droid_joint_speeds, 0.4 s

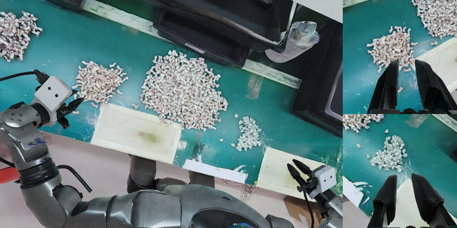R joints 35 -50 -54 -30 24 35 73, 155 -284 143, 53 44 -72, 65 -76 2, 19. L joints 25 63 50 10 -24 29 -81, 172 366 143, 56 -41 -72, -49 -87 12, 20. Camera 162 241 735, 6 -20 -98, 27 -94 20

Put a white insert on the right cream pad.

[-0.09, -0.16, 0.65, -0.26, -0.24, 0.00, -0.28, 0.77, -0.35, 0.25, -0.68, 0.64, 0.07, -0.38, 0.14, 0.76]
